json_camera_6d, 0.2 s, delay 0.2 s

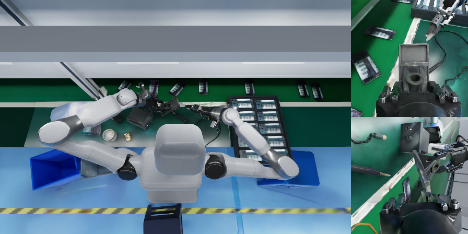R 77 -64 1094, -79 -23 58, -48 -37 -80, 35. L -72 -69 1100, 62 10 78, 27 90 -33, 49. Camera 1188, 0 -32 -95
{"right": {"position": [0.077, -0.064, 1.094], "rotation": [-0.391, 0.902, -0.181, -0.478, -0.368, -0.798], "gripper": 0.035}, "left": {"position": [-0.072, -0.069, 1.100], "rotation": [0.736, -0.416, -0.534, 0.268, 0.904, -0.335], "gripper": 0.049}}

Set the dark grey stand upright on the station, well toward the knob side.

{"right": {"position": [0.075, -0.059, 1.099], "rotation": [-0.453, 0.846, -0.283, -0.411, -0.479, -0.775], "gripper": 0.035}, "left": {"position": [-0.096, -0.062, 1.094], "rotation": [0.807, -0.321, -0.497, 0.172, 0.931, -0.322], "gripper": 0.007}}
